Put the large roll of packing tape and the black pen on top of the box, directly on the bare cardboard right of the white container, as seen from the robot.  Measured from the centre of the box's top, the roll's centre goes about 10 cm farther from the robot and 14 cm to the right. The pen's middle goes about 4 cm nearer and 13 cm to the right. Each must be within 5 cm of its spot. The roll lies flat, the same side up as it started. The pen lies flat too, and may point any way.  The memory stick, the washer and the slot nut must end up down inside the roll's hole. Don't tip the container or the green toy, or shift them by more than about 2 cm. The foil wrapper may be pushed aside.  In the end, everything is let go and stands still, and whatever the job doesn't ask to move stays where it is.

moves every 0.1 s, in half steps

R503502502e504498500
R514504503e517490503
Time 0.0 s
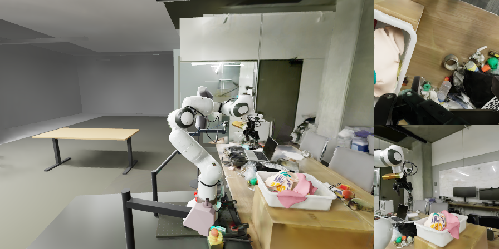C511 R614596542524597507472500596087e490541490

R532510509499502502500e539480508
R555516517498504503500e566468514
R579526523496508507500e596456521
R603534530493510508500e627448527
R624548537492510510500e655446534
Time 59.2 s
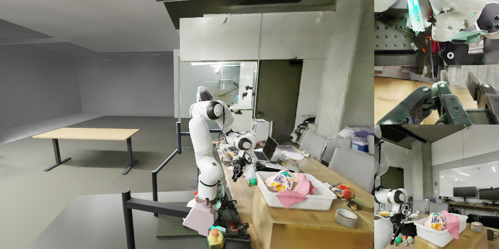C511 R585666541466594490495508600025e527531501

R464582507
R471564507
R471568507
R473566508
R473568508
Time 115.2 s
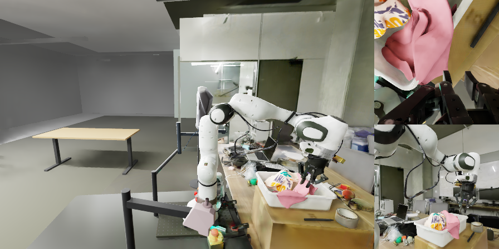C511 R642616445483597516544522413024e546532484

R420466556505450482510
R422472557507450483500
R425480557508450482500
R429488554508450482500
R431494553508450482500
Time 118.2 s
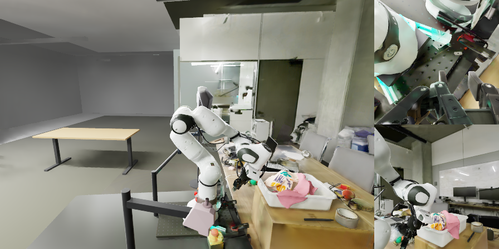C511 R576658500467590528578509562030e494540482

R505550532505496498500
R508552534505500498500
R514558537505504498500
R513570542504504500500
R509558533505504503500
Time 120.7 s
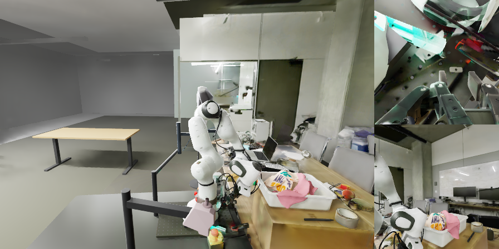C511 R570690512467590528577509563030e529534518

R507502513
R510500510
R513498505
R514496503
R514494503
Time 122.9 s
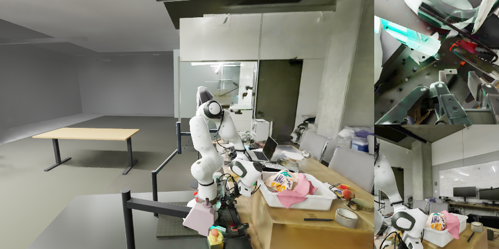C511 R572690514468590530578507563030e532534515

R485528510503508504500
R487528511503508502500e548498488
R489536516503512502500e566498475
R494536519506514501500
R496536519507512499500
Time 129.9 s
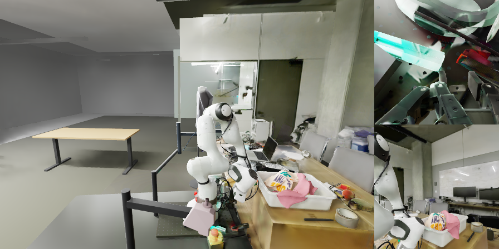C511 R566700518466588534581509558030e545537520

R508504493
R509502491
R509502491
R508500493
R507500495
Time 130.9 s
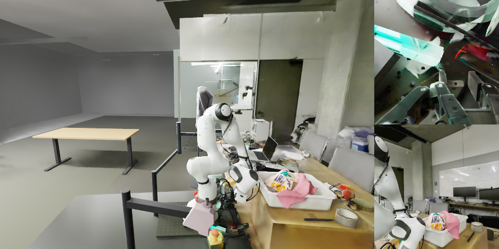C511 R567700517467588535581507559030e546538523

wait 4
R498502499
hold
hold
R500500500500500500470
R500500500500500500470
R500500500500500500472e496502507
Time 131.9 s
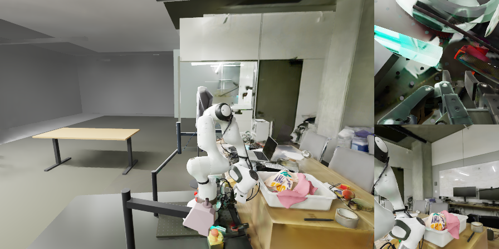C511 R567701517467588534581507559020e546538523

R497500498500500500479
R497500498500500500479
R498500499500500500479
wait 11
R498498499
R498494499
R498490499
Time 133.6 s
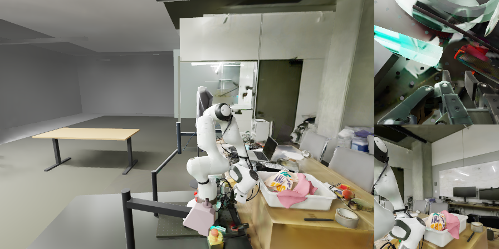C511 R567700517468588535581507558020e545538524

R498484499
R496480500e462492495
R494470503e442494505
R495464502
R502444497495498504490
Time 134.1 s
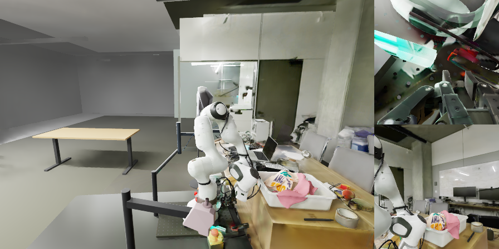C511 R569696519469587538581503558020e537538525

R508424490493498505490
R518394485489494503490
R525370480486492501490
R533354473483480497490
R536346468481470494490
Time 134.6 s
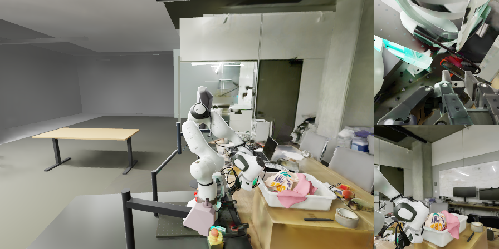C511 R574675518466587536577504563020e514545535

R534350455480462491490
R535356446480458491490e426536509
R536370435483454490490e461510492
R538382432487452490490
R543396430490452492490
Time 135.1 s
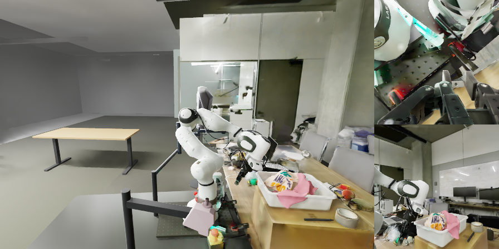C511 R582650509466593517557505582020e501552539

R548404431492450493490
R554410432492450493490
R562414434494450494490
R567418437496450495490e542450453
R572422437497450496490e546444443
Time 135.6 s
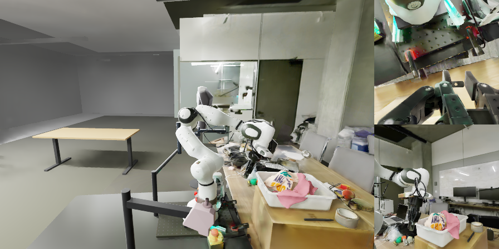C511 R592633499471596501528507596020e502550536

R578428438500450496490
R582434438501450494490
R590442438502450492490
R595446436500450491490
R597452437500450491490
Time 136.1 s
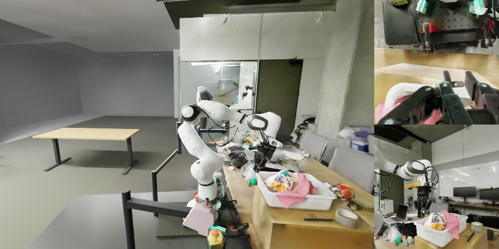C511 R605620490478597492497507600020e507544531

R597456437502450492490
R579472448503462495490
R583476446504464493490
R588480441502462492490
R576486446501468494490e545462436
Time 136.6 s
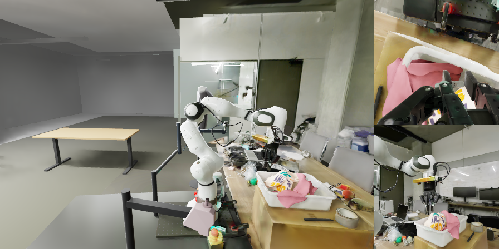C511 R617613483486598489472506596020e513539524

R581488445504466493490e551462430
R589490442504462493490
R583494450504466493490
R588500448504466493490
R595502445504462493490
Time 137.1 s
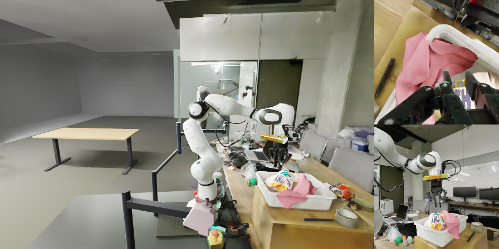C511 R628609476493599489453506588020e518535517

R587506450503468495490
R592510446505466496490
R598514443506464494490
R593516444506466494490
R597520442506466494490
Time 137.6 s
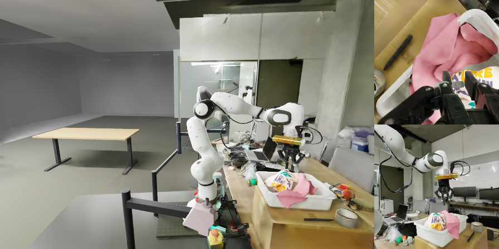C511 R640607468499600492436506576020e526532509

R603524438506464494490
R602526440505466496490
R606532438506466497490
R607536436506468497490
R611540432506468497490
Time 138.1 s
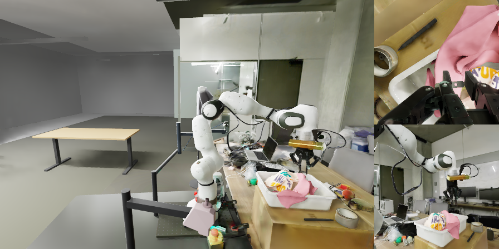C511 R654608460504600496421505561020e537531499

R590536445504476497490
R591542443504478497490
R595544441504478497490
R602548436504476497490
R587546443502482497490
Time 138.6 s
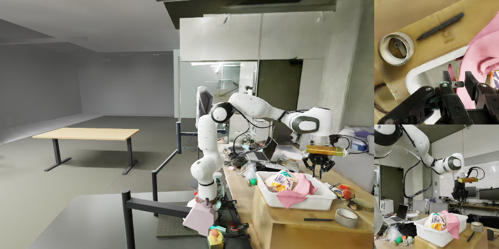C511 R667611453506600500413505549020e548532489

R590554440501488498490
R591560439500494500490
R598564435
R585560446
R587570447
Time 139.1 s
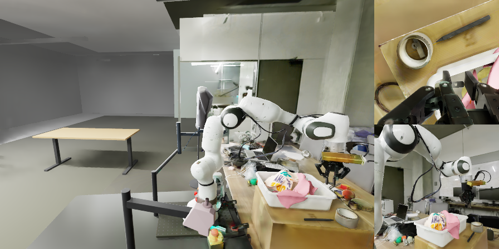C511 R678616445506600502411504546020e559536479

R588578448
R594586447
R581578458
R574592461e576552462
R567596466
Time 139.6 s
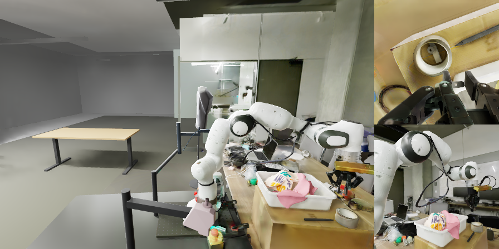C511 R687625438506600503411504545020e569542471

R560598470
R554594473
R546580475
R537574479494502499490
R529568484494502499490
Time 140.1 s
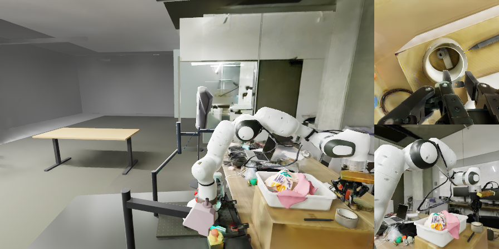C511 R692634436506600504411504545020e574547468

R525566489494502499490
R522564489494502499490
R519564490494502499490
R517566491493502501490
R514566492493502501490
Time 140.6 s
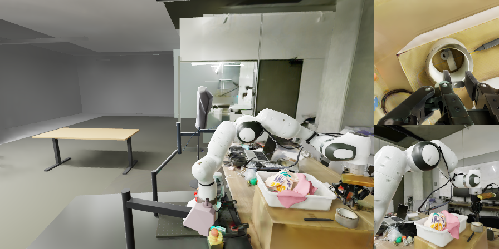C511 R694637435507600504411504545020e576548467

R511564492495504502490
R511558492495504502490
R511554492493504501490
R511550492493504501490
R511548492493504501490
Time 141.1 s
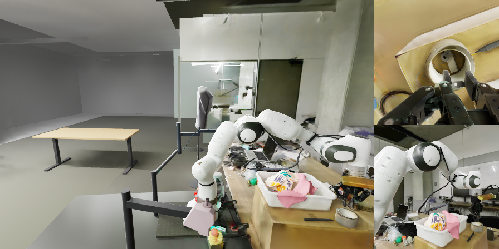C511 R694639435506600504411504545020e577549467

R510548494493504501490
R510548494493504501490
R509542496
R505530498
R502512497
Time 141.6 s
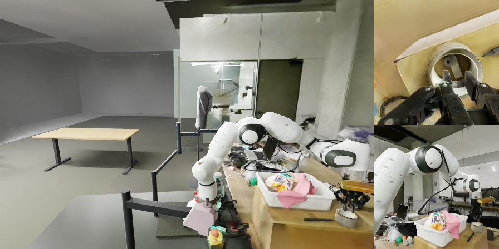C511 R695645435506600501411505546020e579551467

R500498496
R499492497
R498490499
R497490501
R497490501
R497492501
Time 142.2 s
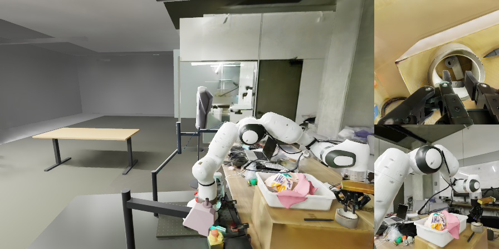C511 R696645434506600500411506546020e579551467

R497494501
hold
R497500501
R496502503
R496502503
R496518503
R495534504
R495546504
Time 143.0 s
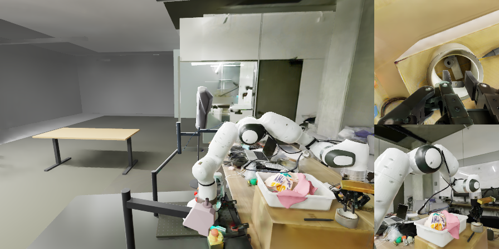C511 R695646435506600500411505546020e579551467

R499550502
R505550498
R509538496
R509532496
R511528497
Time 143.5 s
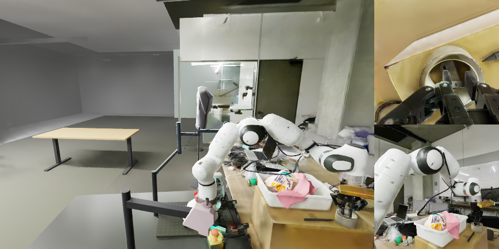C511 R694652435504600501411504546020e580552466

R511530497
R509532496
R509534496
R510528494
R512522495
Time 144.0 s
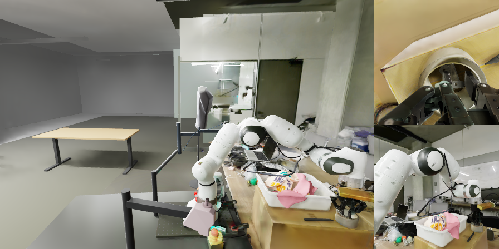C511 R694655435505600501411504546020e580552466

R512516495
R511514497500500496514
R511512497500500496507
R511512497500500496507
R508512498
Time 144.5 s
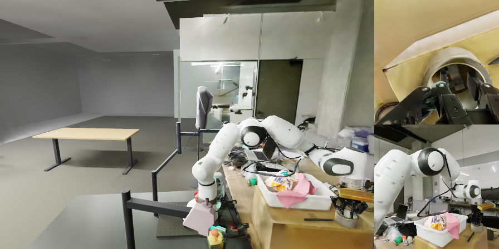C511 R695656435506600501411505546027e581553466

R504510497
R503506499
hold
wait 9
R498476499
R498454499
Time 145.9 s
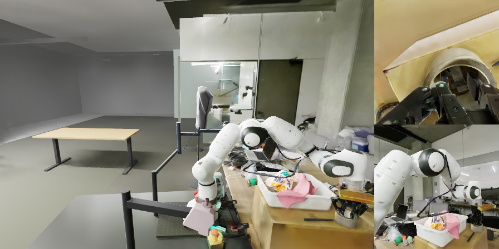C511 R696656434507600501411506546027e581553465

R497420501
R495394502
R492378507503500504532
R491376509503498504532
R491394511505498503530
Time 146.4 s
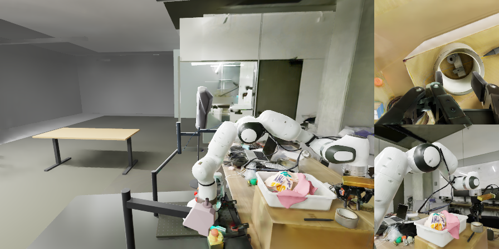C511 R696637433508600497412508546042e577549468

R490416513507498504521
R493450512509498505513
R493478512509498505500
R496494511510498503500
R495500513510498503500
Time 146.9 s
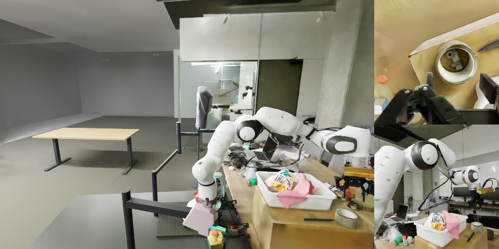C511 R696629433508600497412508547059e576548469

R496502511508498502500
R496502511508496502500
R497500510507496504500
R499500506
R503498504
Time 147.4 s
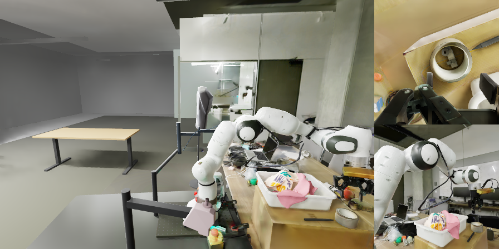C511 R694629435506600500411505546059e576548469

R506500501
R505502498
R504504497
R503504499
hold
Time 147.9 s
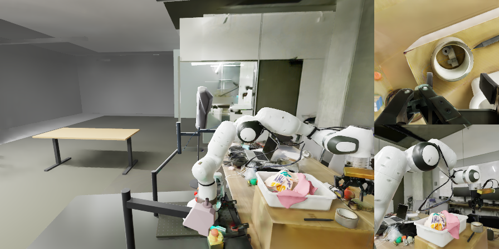C511 R695629435506600501411505545059e577548468

hold
hold
hold
hold
hold
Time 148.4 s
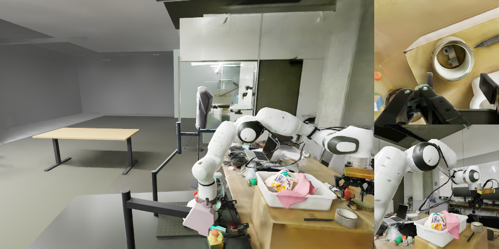C511 R695629435506600501411505545059e577548468

hold
hold
hold
hold
hold
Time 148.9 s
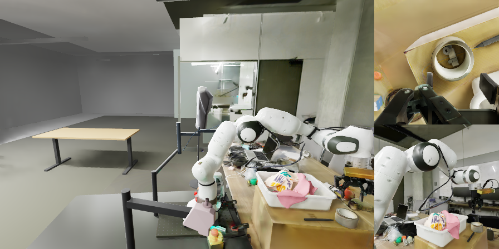C511 R695629435506600501411505545059e577548468

hold
hold
hold
